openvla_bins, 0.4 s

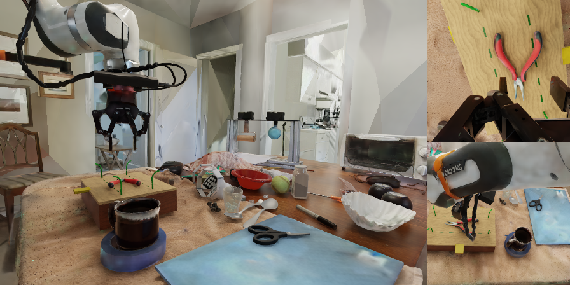R -239 13 581, 0 100 5, -91 2 -41, 50. Camera 233, 3 -100 -9

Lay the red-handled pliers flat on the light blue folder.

122 131 134 129 117 128 150
